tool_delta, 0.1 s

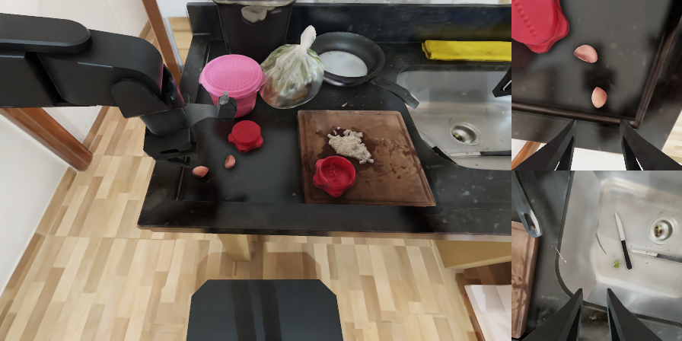R 463 291 341, -6 96 28, 98 0 21, 24. L -123 342 236, 11 99 3, 15 1 -99, 44. Base. Camera 418, -1 86 50, 100 1 0

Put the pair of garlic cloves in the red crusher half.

R500500500500500500501 L499500510501501501499 B500500500
